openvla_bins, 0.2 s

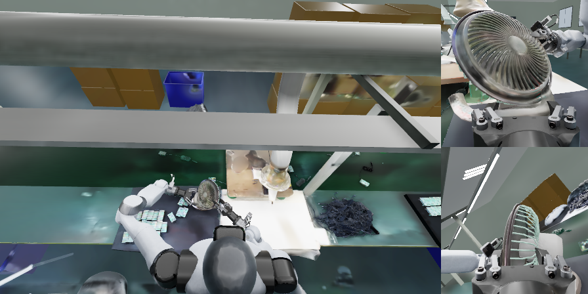R -30 338 1110, -72 -58 39, 49 -3 87, 56. L -131 366 1200, 95 32 2, -24 74 -63, 77. Camera 1155, 2 -64 -77

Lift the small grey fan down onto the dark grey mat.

128 128 128 128 128 128 45 128 129 128 127 126 129 132
